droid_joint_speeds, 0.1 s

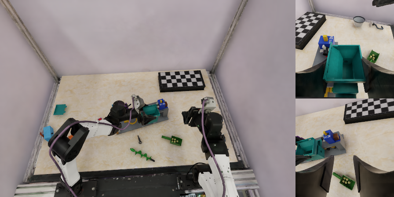R joints -4 37 32 -11 -14 13, 282 -272 229, 94 20 -29, 10 -95 -30, 46. L joints -39 109 56 49 37 1, 333 -93 167, 24 -97 -7, -97 -24 4, 66. Camera -131 -43 983, 56 -3 -83, -6 -100 0

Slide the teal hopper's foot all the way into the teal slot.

[0.00, 0.00, 0.00, 0.00, 0.00, 0.00, 0.48, 0.01, 0.00, 0.01, -0.02, 0.02, 0.00, 0.73]
